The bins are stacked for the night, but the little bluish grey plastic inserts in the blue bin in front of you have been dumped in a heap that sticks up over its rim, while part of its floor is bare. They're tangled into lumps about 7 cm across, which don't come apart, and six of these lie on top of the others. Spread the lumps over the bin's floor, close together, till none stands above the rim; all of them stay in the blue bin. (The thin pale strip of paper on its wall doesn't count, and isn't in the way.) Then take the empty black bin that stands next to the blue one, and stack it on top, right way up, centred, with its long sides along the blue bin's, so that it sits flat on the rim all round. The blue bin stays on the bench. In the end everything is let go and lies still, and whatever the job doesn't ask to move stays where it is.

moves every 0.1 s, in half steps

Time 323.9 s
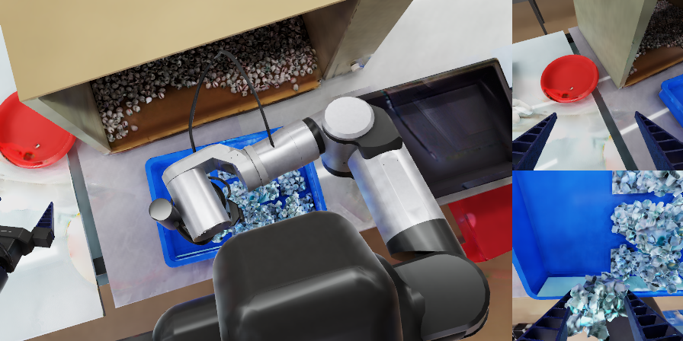C581 R480752256501600495597501524059e538679289 L389726270508556582599501490103e420698161

R473570485e472510481
R499578502
R503574499
R515554500
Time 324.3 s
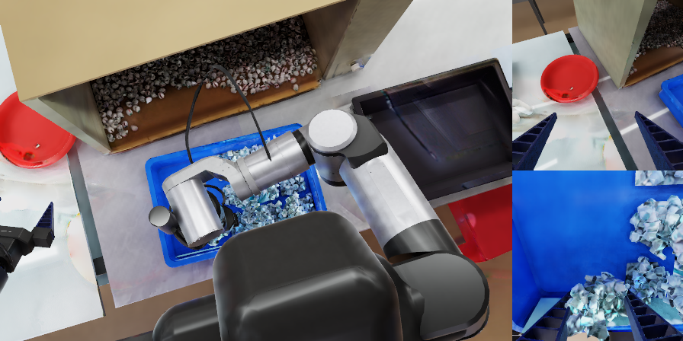C581 R479767256501600495597500525059e536683286 L389726270508556582599501490103e420698161

R523534499
R527518500
R530508499
R519502500
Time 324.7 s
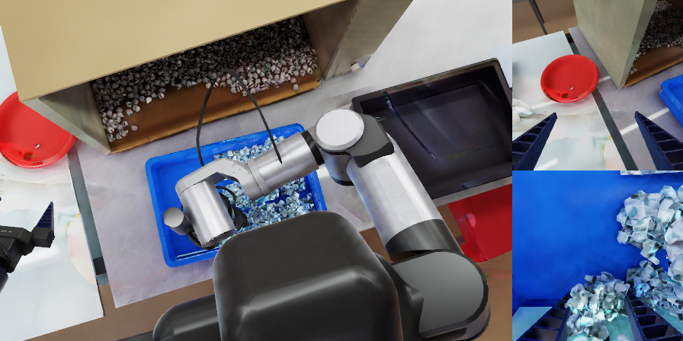C581 R483770256501600495597500525059e539685287 L389726270508556582599501490103e420698161

R506500500
hold
hold
R500500500500500500514
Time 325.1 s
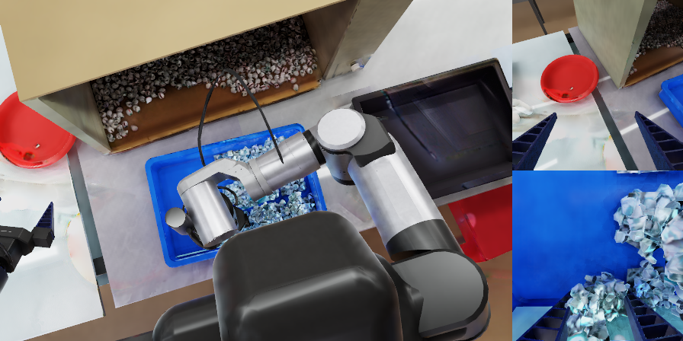C581 R484770256501600495597500525060e540685287 L389726270508556582599501490103e420698161

R500500500500500500506
hold
hold
hold
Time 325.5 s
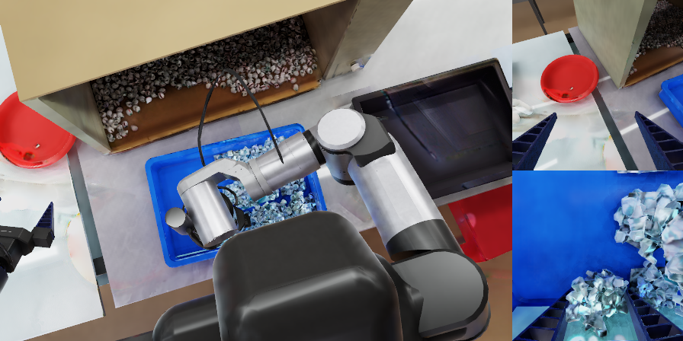C581 R484770256501600495597500525065e540684287 L389726270508556582599501490103e420698161

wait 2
R500484500
R500468500
R497440501
R497422501
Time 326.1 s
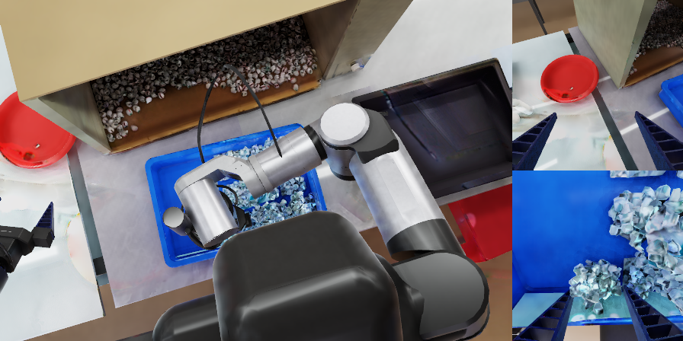C581 R485762255502600495597499525065e540681289 L389726270508556582599501490103e420698161

R503412511
R508412521
R529444553501502503500
R547476578503504503500
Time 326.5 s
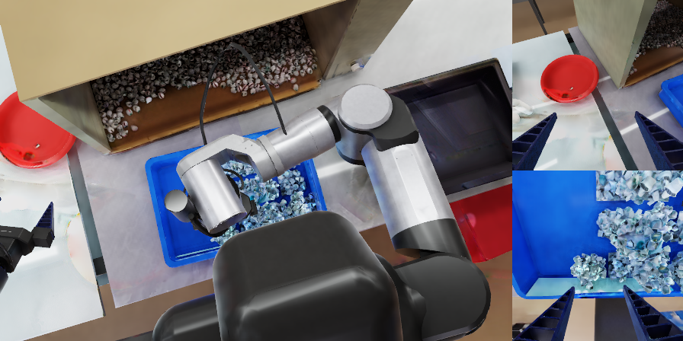C581 R489749263501600496597500524065e546673294 L389726270508556582599501490103e420698161

R565496594504506501504
R565498594
R568500597502504501505
R566500596504506501500
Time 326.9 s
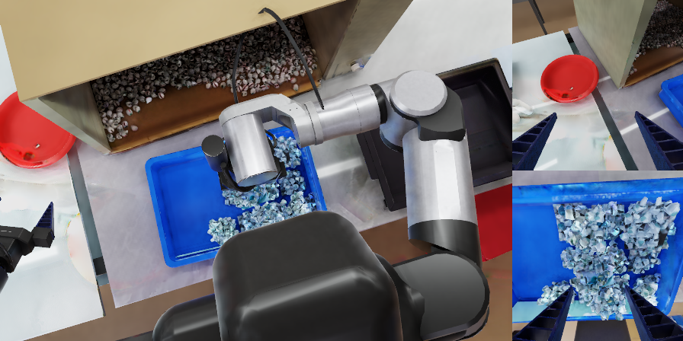C581 R503749283500600498598500522070e564670298 L389726270508556582599501490103e420698161

R565502594504506501500
R562502591
R542500566
R526500544
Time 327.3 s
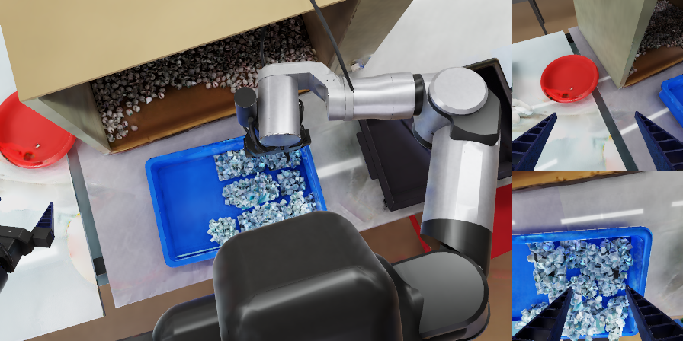C581 R514749299500600500598500521071e575667298 L389726270508556582599501490103e420698161

R509500518
R504500508
hold
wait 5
R498514499
